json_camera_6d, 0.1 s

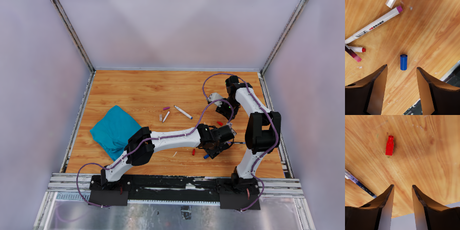R 307 8 1025, -7 42 91, 43 -81 40, 28. L 189 173 941, 37 26 89, 55 71 -43, 46. Camera 970, -1 -51 -86
{"right": {"position": [0.307, 0.008, 1.025], "rotation": [-0.902, -0.415, 0.122, 0.427, -0.809, 0.403], "gripper": 0.028}, "left": {"position": [0.189, 0.173, 0.941], "rotation": [0.748, -0.652, -0.124, 0.550, 0.713, -0.434], "gripper": 0.046}}

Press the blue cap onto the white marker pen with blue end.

{"right": {"position": [0.307, 0.008, 1.025], "rotation": [-0.903, -0.412, 0.121, 0.424, -0.810, 0.405], "gripper": 0.028}, "left": {"position": [0.184, 0.181, 0.944], "rotation": [0.766, -0.634, -0.107, 0.539, 0.723, -0.432], "gripper": 0.047}}
